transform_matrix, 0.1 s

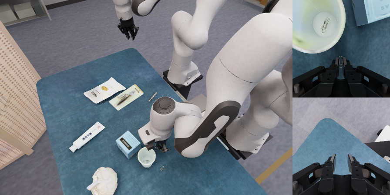R 183 -543 213, -19 -13 -97, -60 80 1, 26. L 377 78 40, 0 0 -100, -9 -100 0, 7. Camera 581 306 795, -32 -53 -79, -86 52 0
right matrix: -0.777 -0.601 -0.187 0.183 -0.586 0.799 -0.135 -0.543 0.231 0.005 -0.973 0.213; gripper: 0.026
left matrix: 0.996 -0.088 0.002 0.377 -0.088 -0.996 0.001 0.078 0.002 -0.002 -1.000 0.040; gripper: 0.007

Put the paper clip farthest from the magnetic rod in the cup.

left matrix: 0.996 -0.089 -0.002 0.375 -0.089 -0.996 0.005 0.080 -0.002 -0.005 -1.000 0.075; gripper: 0.000
